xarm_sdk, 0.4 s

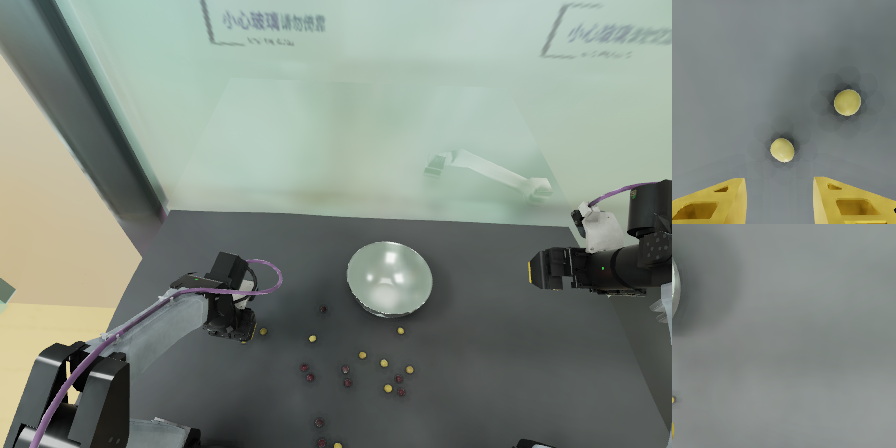R 272 -353 321, 48 1 -88, 1 -100 -1, 93. L 257 261 60, 19 -3 -98, -15 -99 0, 25. Camera -74 36 826, 65 2 -76, 5 -100 2
right.set_servo_cartesian([272.2, -352.7, 320.7, -179.4, -28.7, 0.1])
right.set_gripper_position(850)
left.set_servo_cartesian([256.9, 260.6, 60.4, 179.8, -11.4, -8.7])
left.set_gripper_position(225)

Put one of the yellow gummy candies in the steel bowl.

right.set_servo_cartesian([269.3, -339.7, 318.8, -179.3, -29.3, -3.4])
right.set_gripper_position(808)
left.set_servo_cartesian([260.3, 259.7, 53.2, 179.4, -12.4, -8.6])
left.set_gripper_position(223)
